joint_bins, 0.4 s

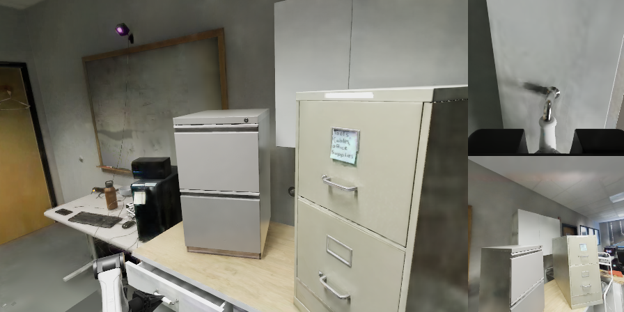R joints 57 156 61 70 55 -69, 365 256 -87, 97 -3 -24, 24 0 97, 10. Camera -272 -566 779, 82 53 -23, 53 -84 -5

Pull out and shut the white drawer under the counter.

114 134 149 119 115 120 0
